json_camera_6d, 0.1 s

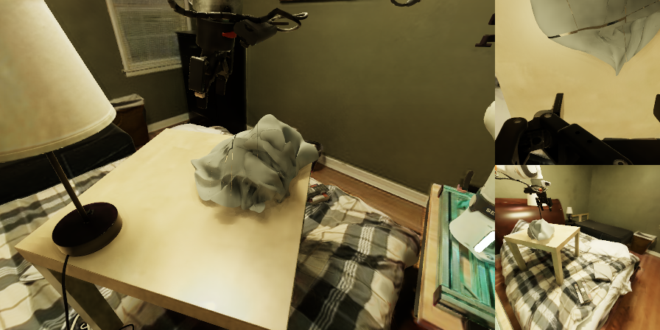R -81 -144 539, -15 77 62, -35 54 -76, 87. Camera 818, -4 -82 -57
{"arm": {"position": [-0.081, -0.144, 0.539], "rotation": [0.925, 0.331, -0.184, -0.347, 0.545, -0.763], "gripper": 0.087}}

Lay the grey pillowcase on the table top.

{"arm": {"position": [-0.083, -0.146, 0.541], "rotation": [0.924, 0.335, -0.186, -0.352, 0.548, -0.759], "gripper": 0.088}}
